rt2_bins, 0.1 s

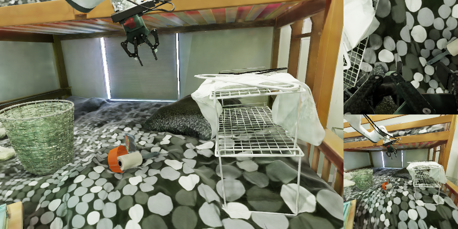R 587 251 457, 28 -18 -94, -86 38 -33, 54. Camera 221 -488 492, 50 82 -29, 84 -54 -5

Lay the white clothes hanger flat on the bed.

0 136 123 128 129 126 132 119
